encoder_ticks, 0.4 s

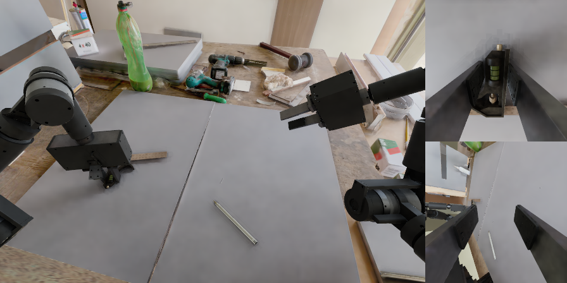R joints 157 -90 93 84 54 -115 -141, 551 -242 165, 27 77 -58, 13 -63 -77, 49. L joints -143 -83 141 -95 -50 120 114, 494 263 33, -1 0 -100, -5 100 0, 28. Torso joints 499. Base. Head -5 45. Camera 152 -6 526, 68 -5 -73, -7 -100 -1
3829,1018,3111,3007,2666,738,441,49,424,1104,3652,971,1476,3410,3342,28,499,0,0,2048,1990,2560

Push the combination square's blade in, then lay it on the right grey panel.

3829,1018,3110,3007,2666,738,441,49,418,1105,3651,972,1471,3413,3343,0,499,0,0,2048,1991,2559
